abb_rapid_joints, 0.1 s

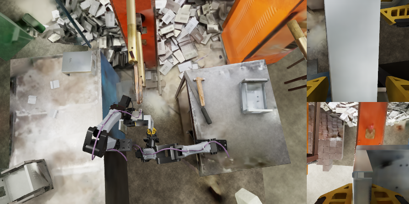R joints 98 152 91 -56 70 -67, 107 73 -63, 95 -3 -31, 1 100 -8, 10. L joints -19 84 37 -44 22 69, 171 185 14, -13 -36 -92, -99 -1 15, 60. Camera 23 -6 1257, 21 5 -98, 0 -100 -5
T_ROB_R: MoveAbsJ [97.8,152.1,91.1,-55.9,69.8,-66.6], vmax, fine, tool0;
T_ROB_R: g_MoveTo 10.5;
T_ROB_L: MoveAbsJ [-19.0,84.1,37.5,-44.1,22.4,69.3], vmax, fine, tool0;
T_ROB_L: g_MoveTo 60.4;

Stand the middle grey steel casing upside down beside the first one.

T_ROB_R: g_MoveTo 0.0;
T_ROB_L: MoveAbsJ [-18.9,84.6,37.8,-44.4,22.4,69.5], vmax, fine, tool0;
T_ROB_L: g_MoveTo 17.5;
